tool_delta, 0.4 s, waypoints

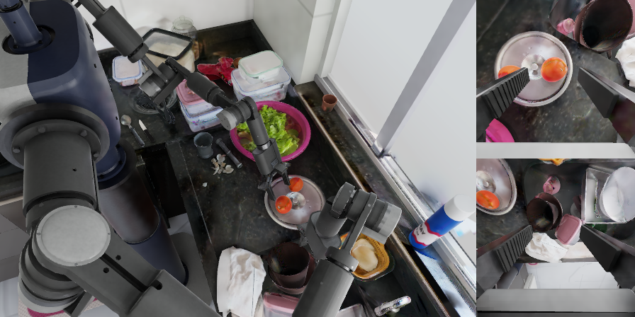R 186 850 278, 0 100 0, 32 0 -95, 73. L 146 972 546, 34 87 -36, -66 -5 -75, 73. Camera 1068, 0 82 58, 100 0 0

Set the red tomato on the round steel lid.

R499498500500500500502 L530505438500500500502
